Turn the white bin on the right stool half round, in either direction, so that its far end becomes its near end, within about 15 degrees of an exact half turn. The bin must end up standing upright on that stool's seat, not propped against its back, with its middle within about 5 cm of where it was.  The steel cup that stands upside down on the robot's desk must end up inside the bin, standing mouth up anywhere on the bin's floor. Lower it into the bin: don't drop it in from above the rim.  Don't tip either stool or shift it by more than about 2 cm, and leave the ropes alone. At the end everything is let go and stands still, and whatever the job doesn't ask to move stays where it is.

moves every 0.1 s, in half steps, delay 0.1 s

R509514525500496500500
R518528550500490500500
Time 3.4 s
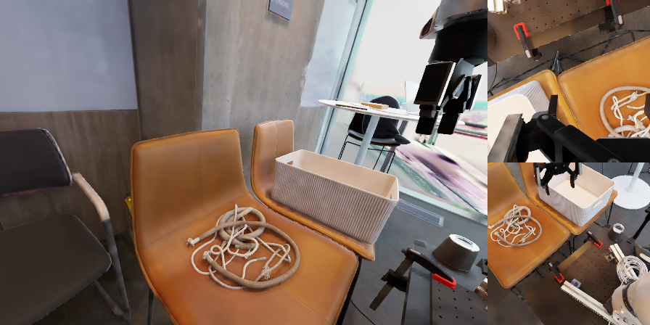C524 R586517334505599485411497454086e660418258

R523536569500488500500
R531544588502482498500
R533546596502476498500
R528542594503472495500
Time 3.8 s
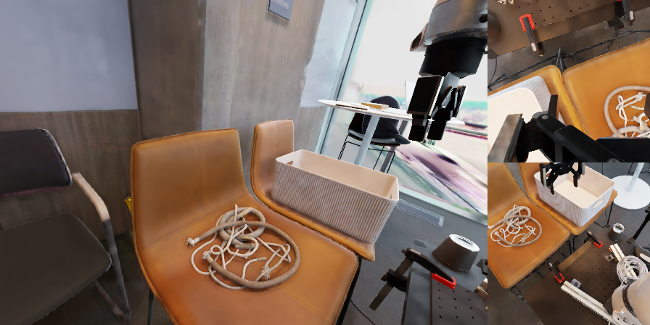C524 R589523341505599484414497449086e658418262

R527542597503470495500
R525540599503468495500
R524538595504470497500
R527538597502470498500
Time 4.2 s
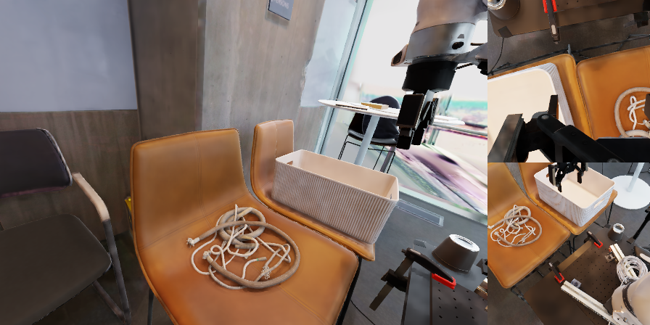C524 R594529352509599486422498438086e653420270

R527538597502470498500
R526536593503470495500
R518526574504476497500
R514522564504482497500
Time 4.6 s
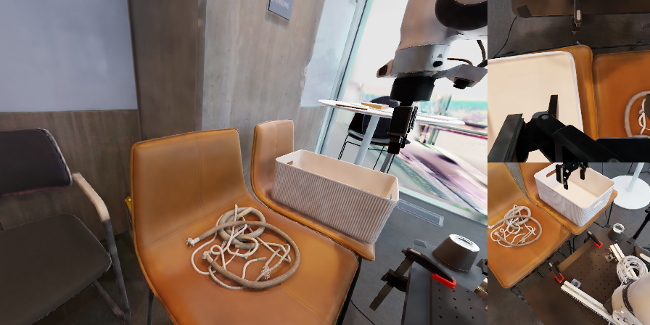C524 R597535363511599487431498428086e649422277

R513518559504486497500
R515514556504488497500
R514512552504490497500
R513510546504492497500
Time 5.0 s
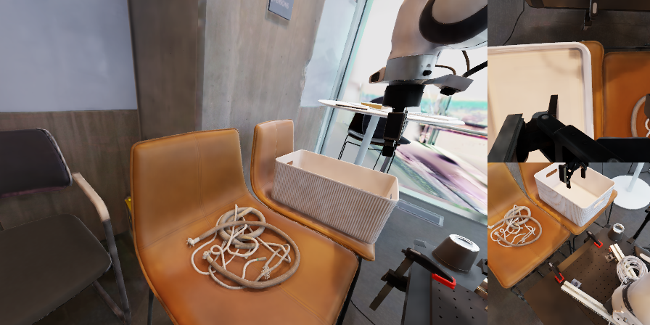C524 R599539369512599488435499424086e646423282

R512508542504492497500
R510508541504494497500
R509506539504494499500
R511506539502494500500
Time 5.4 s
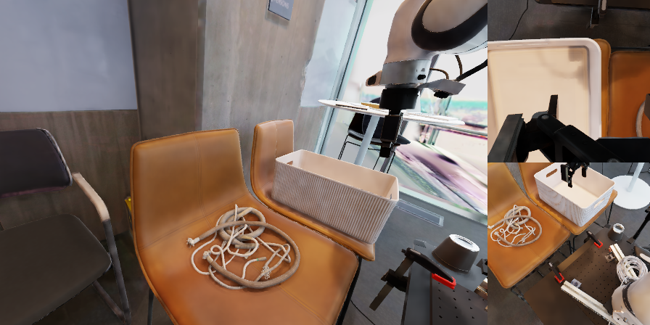C524 R600540372513598488437499423086e645424284

R511506535502494500500
R508502531502494498500
R505500526
R504498522
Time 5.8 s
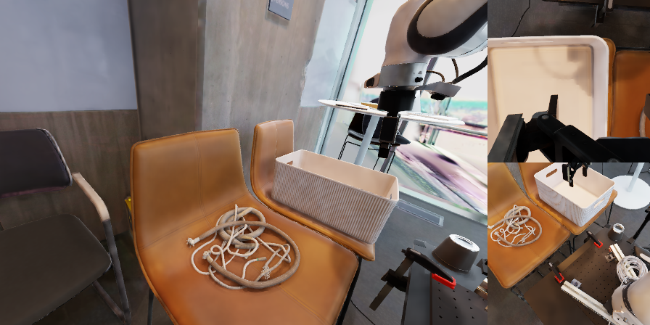C524 R601542374513598488438499422086e644425286

R503496518
R505496517
R505496515
R506498511
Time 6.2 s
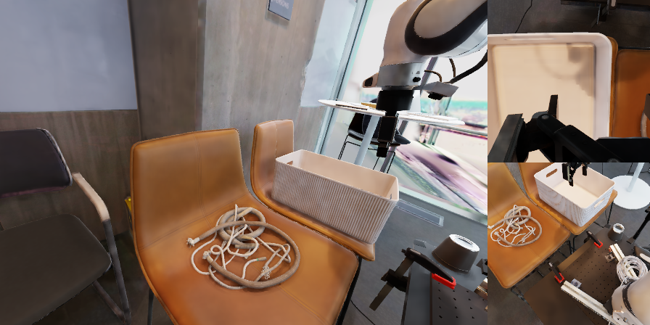C524 R601541376513598489439499421086e644425286

R503500506
hold
hold
hold
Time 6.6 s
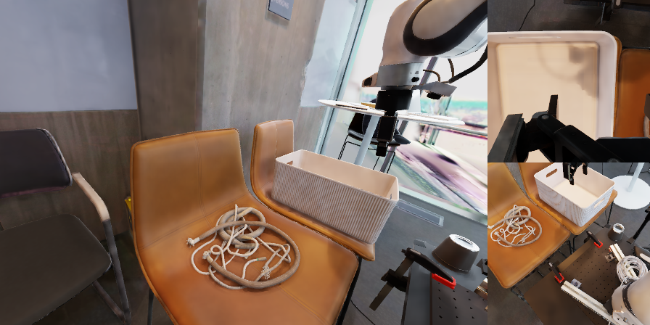C524 R601541377514598490439500421086e643426287

hold
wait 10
R474510505500500500464
R448522514500500500464
R428532520500502500466
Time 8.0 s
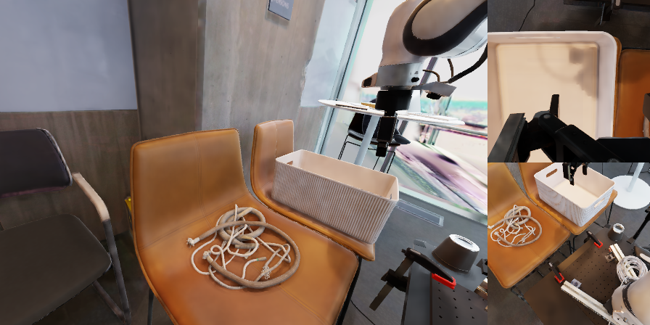C524 R601542377514598489440500420078e643426288

R412544527500504498476
R404550531498504498487
R406550532
R413558533496506499500
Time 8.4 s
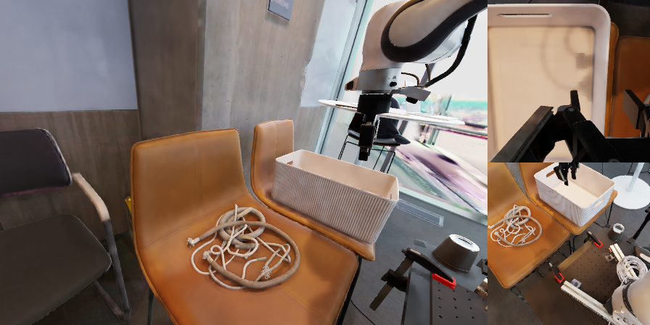C524 R590546380515598490441501419049e637430293

R416566530496506499500
R422566529496508499500
R437580522496508501500
R452588515496508503500
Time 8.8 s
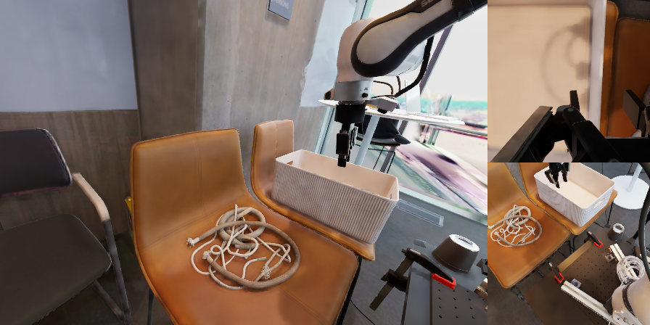C524 R580554384517598489441502419050e630437300

R463590511496508503500
R469570510499508504500
R471560510501508506500
R473552509502506508500
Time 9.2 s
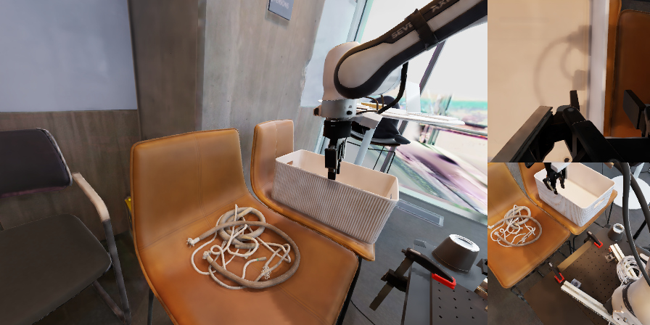C524 R577565384519597487441501419050e625444305

R477548506502506508500
R478544504502506508500
R478540504502508508500
R478536504502508508500
